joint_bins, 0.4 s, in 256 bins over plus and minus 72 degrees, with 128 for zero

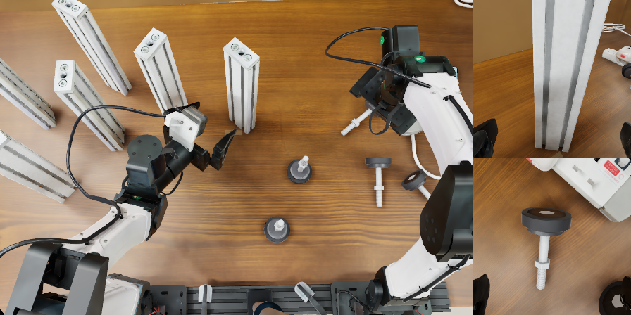R joints 0 105 82 -53 8 46, 395 -275 116, 22 -14 -97, -72 -69 -7, 89. L joints -14 82 22 45 24 3, 351 84 167, 75 -62 -23, -63 -78 5, 94. Camera 28 32 911, 31 1 -95, -2 -100 -2

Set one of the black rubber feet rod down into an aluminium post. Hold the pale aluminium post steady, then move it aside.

128 139 139 121 128 131 238 128 129 130 128 129 129 255
